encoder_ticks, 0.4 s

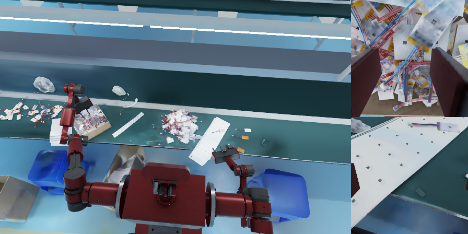R joints 97 -73 -88 -123 24 79 -9, 424 -325 77, 74 16 -65, 28 -96 8, 92. L joints -141 -61 106 -60 -32 107 -40, 589 681 136, 0 1 -100, 67 -74 0, 41. Camera -136 -41 1335, 53 3 -84, 8 -100 1
3152,1213,1052,650,2319,2952,1949,92,447,1357,3255,1368,1685,3264,1592,41

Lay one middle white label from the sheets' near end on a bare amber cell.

3299,1168,1006,677,2365,3184,1943,92,447,1357,3255,1368,1685,3264,1592,42
